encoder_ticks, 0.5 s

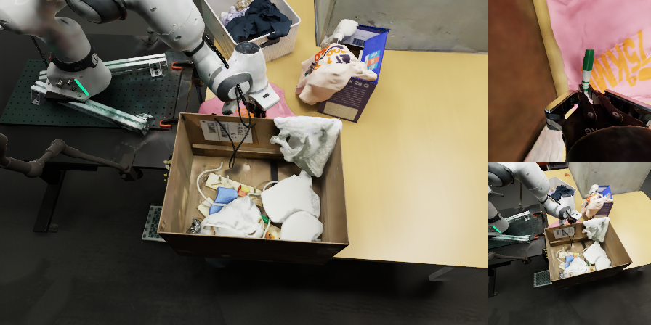R joints -25 49 15 -110 -58 161 41, 618 -81 53, 17 -13 -98, 7 99 -12, 17. Camera 621 -731 1046, -5 46 -89, 99 10 0
1763,2607,2217,802,1390,3885,2518,17

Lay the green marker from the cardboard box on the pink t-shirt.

1772,2648,2199,827,1370,3921,2531,0
